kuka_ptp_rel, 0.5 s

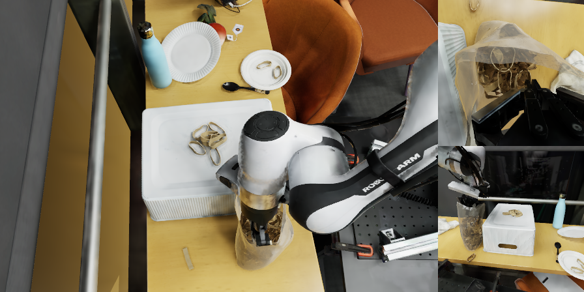R joints -12 21 23 -118 13 138 -9, 573 157 182, -4 29 -96, -16 94 29, 7. Camera 640 332 985, 4 -44 -90, -100 -6 -1

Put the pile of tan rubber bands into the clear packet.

PTP_REL {A1 0.80, A2 -6.51, A3 -0.65, A4 1.97, A5 -3.25, A6 -7.00, A7 7.83}
GRIP(7.2)
